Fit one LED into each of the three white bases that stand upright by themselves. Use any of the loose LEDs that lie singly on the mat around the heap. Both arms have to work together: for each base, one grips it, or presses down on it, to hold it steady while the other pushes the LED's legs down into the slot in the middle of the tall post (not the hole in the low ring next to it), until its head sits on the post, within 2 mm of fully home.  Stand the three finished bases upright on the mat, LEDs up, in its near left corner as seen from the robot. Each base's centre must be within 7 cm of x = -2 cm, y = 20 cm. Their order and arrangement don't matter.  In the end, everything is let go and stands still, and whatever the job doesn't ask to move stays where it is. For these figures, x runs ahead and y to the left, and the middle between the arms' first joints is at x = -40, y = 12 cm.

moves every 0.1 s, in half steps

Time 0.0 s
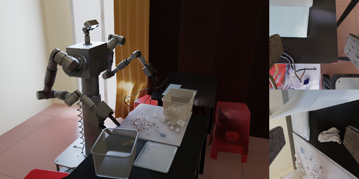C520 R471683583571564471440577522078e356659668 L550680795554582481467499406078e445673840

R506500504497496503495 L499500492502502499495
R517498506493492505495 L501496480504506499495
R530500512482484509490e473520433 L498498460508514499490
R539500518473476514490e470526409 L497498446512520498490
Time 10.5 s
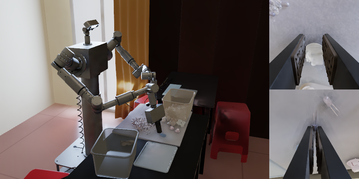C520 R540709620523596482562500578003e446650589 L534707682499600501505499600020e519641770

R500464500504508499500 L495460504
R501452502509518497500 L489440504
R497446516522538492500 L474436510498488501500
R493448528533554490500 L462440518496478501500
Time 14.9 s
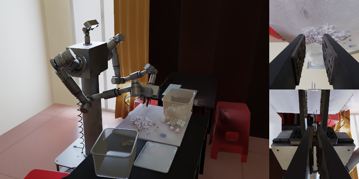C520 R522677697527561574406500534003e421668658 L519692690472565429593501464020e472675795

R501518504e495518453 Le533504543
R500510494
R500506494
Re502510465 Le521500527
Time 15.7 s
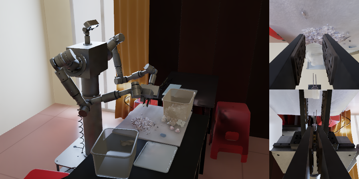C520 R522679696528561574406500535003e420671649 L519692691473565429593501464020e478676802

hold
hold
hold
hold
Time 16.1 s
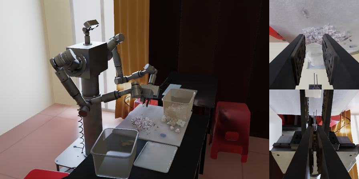C520 R522679696528561574406500535003e420671649 L519692691472565429593501464020e479676802

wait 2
R499502503
R497504503
R497506499e498506473
R499506496e499508464
R498506494
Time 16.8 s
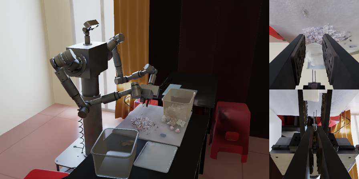C520 R522680696528561574406500535003e419673645 L519692691472565429593501464020e479676802

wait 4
R501500497
R500500496
R500500496
R499502496e502504476
R498504494e500504472
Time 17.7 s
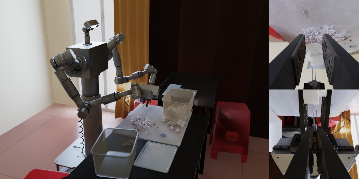C520 R522680696528561574406500535003e419673643 L519692691472565429593501464020e479676802

R498508490
R498508490
R497508493
R498506494
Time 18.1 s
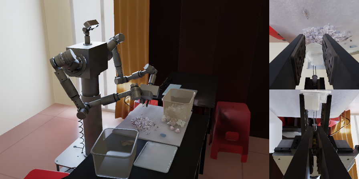C520 R521681694528561575406500535003e418674641 L519692690472565429593501464020e479676802

R499504496e501502485
Re503502484
hold
hold
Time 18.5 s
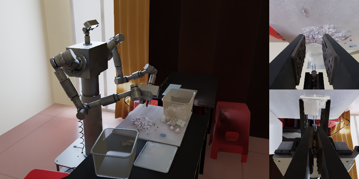C520 R521682694528561574406500535003e417674639 L519692690473565429593501464020e479676802

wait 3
R499500498
R499502498
R499504496
R497506493
R497508491
R497510491
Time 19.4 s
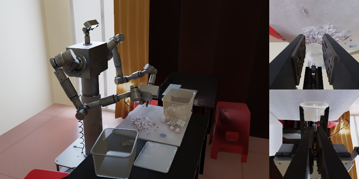C520 R520683693527561574406500534003e417674638 L519692690473565429593501464020e479676802

R497508491
R497508491
R498506494
R499504496
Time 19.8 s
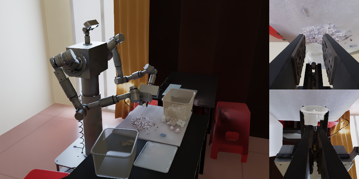C520 R520684692528560575406500534003e416675638 L519692690472565429593501464020e479676802

R500504496
R500504496
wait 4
R501502497
R499502498
R499504496
R500504496
R501504497
R499504498
R499502496
R500502496498500501514
R501504497498500501514
R500502500500500500506
hold
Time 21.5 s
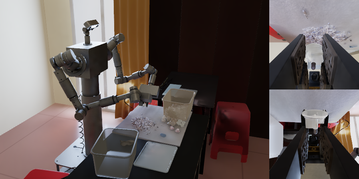C520 R520685691528561574406500534016e416675637 L519692690473565429593501464020e479676803

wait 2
R501498502
R501496502
R499490498
R499482496 Le517498523
R494466485 Le523498528
R493452475 L503502503
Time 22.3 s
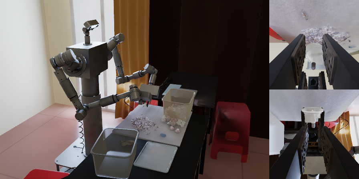C520 R519680688527561574406499535016e418674636 L520692691473566429593501465020e482675805

R515468448496500501500 L505502507504500499500
R539488426493500503500 L507502512507498497500
R557502413481500505540 L514504525522500492500
R568514407469500507540 L521504533534500487500e567480503
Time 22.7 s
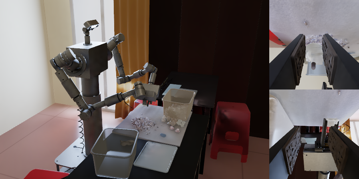C520 R528679672525570567406500535046e429670626 L521693695475574438594502465020e486674804

R575518404460502508531 L530502540548500480500e588468484
R575522404455502512510 L533506548561502475500
R573522404454502513500 L537510554570502470500
R573520404454502513500 L545518562577502467500
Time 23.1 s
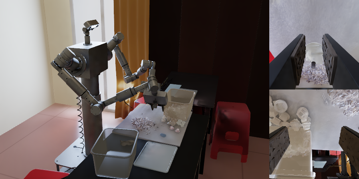C520 R543684652518589541407503536066e448658615 L528696706491597480594502465020e502666796

R573524404455502512500 L537538548551502477500e525472452
R576522406457500512500 L529554532524500489500e489502489
R569524415463500509500 L511554519510498498500
R558526427471502509500e551438511 L506536504
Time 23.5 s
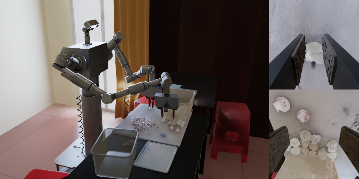C520 R556689636511598516406505534066e462644612 L533704713498600498594501465020e504664791

R544528447482502504500e535458515 L505524502
R531532469492500501500 L503516503
R515530484 L503510503e490506502
R503522497 L503506503e489506500
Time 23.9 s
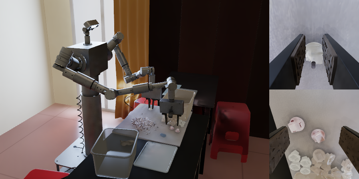C520 R562697626508599507407505535066e467638614 L532706712499600498593501464020e502665791

R500512500 L503506501
L504506500
L504504500
L505502502
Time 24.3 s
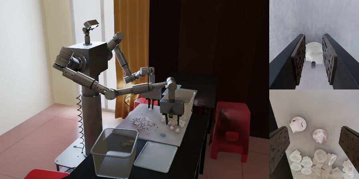C520 R563698626509599506407506535066e467638614 L532707712498600498593501464020e501665791

L503502501
hold
hold
hold
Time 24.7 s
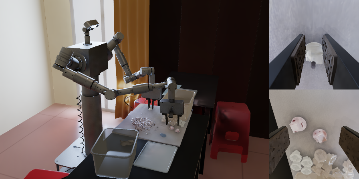C520 R563698626509599506406506535066e467638614 L532707712498600498593501464020e501665791

R501502504498486501495 L503500501499500498514
R501504508496472500495 L500500500499500498513
R502508510492452501490
R502510512488434502490
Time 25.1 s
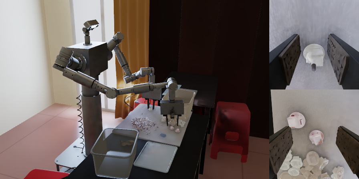C520 R563699628507600504400506506056e468637614 L532707712499600498593500465033e501665791

R503506514490448502490 L500490500
R504506511494466500491 L500480500
R502504506498482501495 L500460500
L499442498
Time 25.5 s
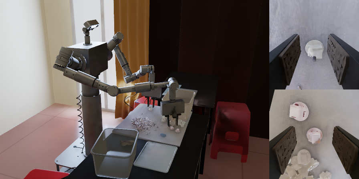C520 R563701630505600501401505484047e469635616 L532702713499600498594500465033e503664790

Re498506511 L493444486502528499500
Re497506514 L483450478504556499500e525474469
L480466475504576499500e526472473
L477480472506590498500
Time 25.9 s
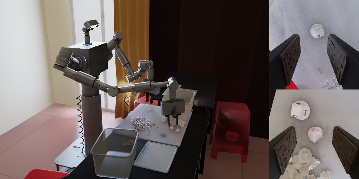C520 R564700630506600502402506483047e469635617 L529693709499600500574501433033e507660785

L479490472506596500500
L482494475507596502500
L483498477507596502500
L483500477505594502500e518472479
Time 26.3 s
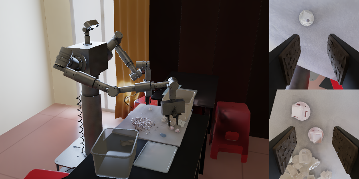C520 R564700630506600502402506484047e469635618 L524692703499600506500506400033e515652781

L483500477506594504500e514474475
L481502477508594505500
L481502477507596506500
L481502477507594508500
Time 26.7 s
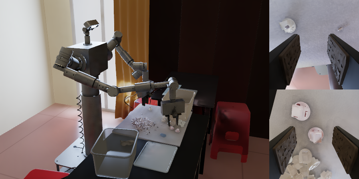C520 R564700630506600502402506484047e469635618 L520692699500599510440508421033e518646777

Re498506511 L481506477508594510500
Re498506511 L480508475508594510500
L482512475508586510500e494478468
L483516477506576511500e489486470
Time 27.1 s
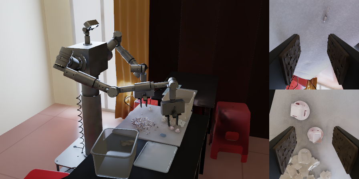C520 R564700630505600502402506483047e469635619 L517695694501599516401503486033e520639770

L483520483505562509500
L487522488505548507500
L493522492503526503500
L499522498500506500500
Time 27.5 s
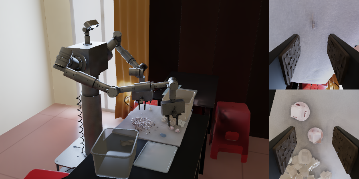C520 R564700630506600502401506484047e469635619 L514699691502598518401499515033e519638767

L500514500
L498504501
hold
hold
R500506500499502498495 L501508502500498500495
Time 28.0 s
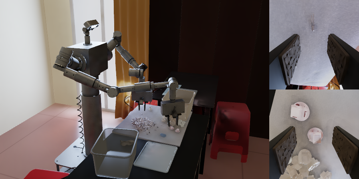C520 R563701630506600502401506484046e469636619 L514700691502598518401499515032e518638767

R499514498499502498495 L501514502500496500495
R497526499500502500490 L501524502500494500490
R498530501500502500490 L501530502500494500490
R498526501500502500494 L501526502500496500495
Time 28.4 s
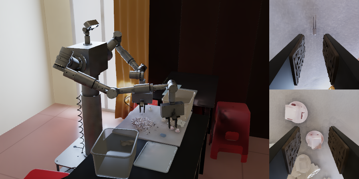C520 R563705630506600502401507485035e468637619 L515705692501598518401499511021e518640768

R499520498 L500520500
R500512500 L500514500
R500506500 L498508501
hold
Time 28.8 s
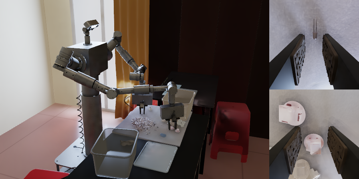C520 R563707630506600502401506486034e468638620 L515708692501598518401499510021e517641768

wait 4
L497502499
L500504500
L500504500
R500500500500500500495 L500502500500500500495
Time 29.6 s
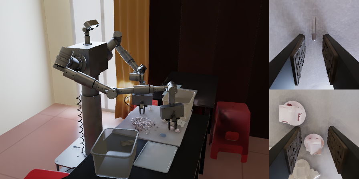C520 R563707630506600502401507486033e468638620 L514708692501598518401499511019e517641768

R500500500500500500495 L500500500500500500495
R500500500500500500490 L500502500500500500491
R500500500500500500490 L500502500500500500492
R500500500500500500490 L500500500500500500495
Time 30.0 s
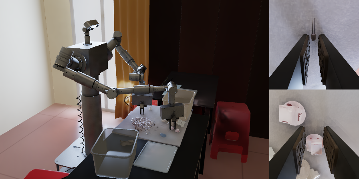C520 R563707630506600502401507486021e468638620 L514708692501598518401499511008e517641768

R500500500500500500490 L500500500500500500495
R500500500500500500491 L500502500500500500495
R500500500500500500495
R502500499500500500495
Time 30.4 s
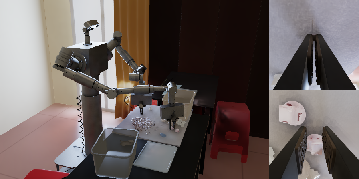C520 R563707630506600502401507486020e468638620 L514708692501598518401499511002e516641768

R500500500500500500495
R500500500500500500505
L502500499500500500505
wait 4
R500490500 L500492500
R500478500 L499482498
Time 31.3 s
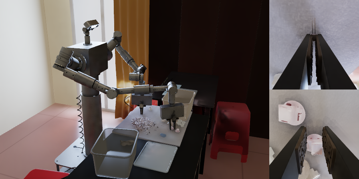C520 R563707630506600502401506485020e468638620 L514708692501598518401499511003e517641769

R495458504 L499468498496490500500
R493442509 L499460498489478500500
R467446538511506494500 L500460500479456501500
R444454568520512490500 L500464500470438505500
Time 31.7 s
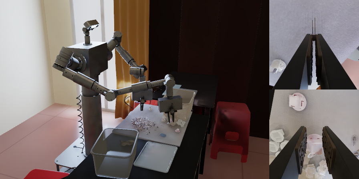C520 R561696633509600504401510488020e466640619 L513700691499600509400499492003e519642772

R425476585527516492500 L497468503467426514500
R414492596533520492500 L496468506465416520500
R410500602540522492500e397594555 L496470506467414527500e448578573
R412504601543522490500e387586570 L492472507469416533500e428580565
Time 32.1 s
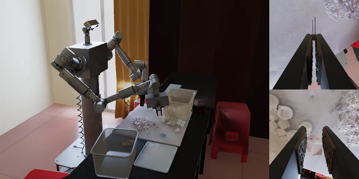C520 R541693655518594529402517508020e445660628 L513692691488596476430475433003e512658790

R412506601547524493500 L490474508472416540500
R411506599547524495500 L488474509474418546500
R412504601546520498500 L491474510480420550500
R410504602544518498500 L488474509482422556500
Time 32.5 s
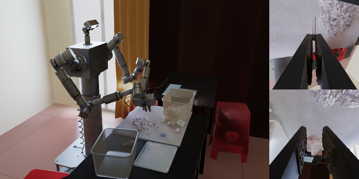C520 R523693676528579554405514529020e420672643 L511686693479584450493448415003e494670799

R416502595539516501500 L488474509488426560500
R423504584533512503500e388512542 L486474509491430563500
R437500572524508502500e409510513 L486470509500428564500
R446504556515506501500 L485470512511430564500e457508494
